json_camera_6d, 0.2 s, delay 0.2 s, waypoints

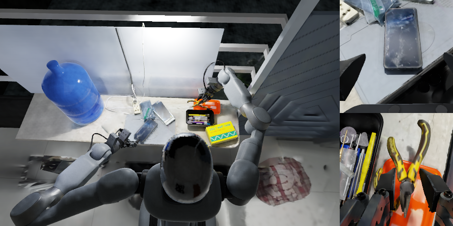R 202 -79 1372, -45 47 76, -15 -88 46, 32. L -226 141 1228, 43 -20 88, 80 54 -26, 97. Camera 1272, -1 -46 -89
{"right": {"position": [0.202, -0.079, 1.372], "rotation": [-0.880, -0.092, -0.466, -0.152, -0.876, 0.459], "gripper": 0.032}, "left": {"position": [-0.226, 0.141, 1.228], "rotation": [0.421, -0.819, -0.390, 0.801, 0.538, -0.263], "gripper": 0.097}}

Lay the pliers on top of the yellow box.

{"right": {"position": [0.237, -0.060, 1.311], "rotation": [-0.876, -0.276, -0.395, 0.082, -0.893, 0.443], "gripper": 0.000}, "left": {"position": [-0.225, 0.141, 1.229], "rotation": [0.413, -0.824, -0.389, 0.810, 0.527, -0.257], "gripper": 0.098}}
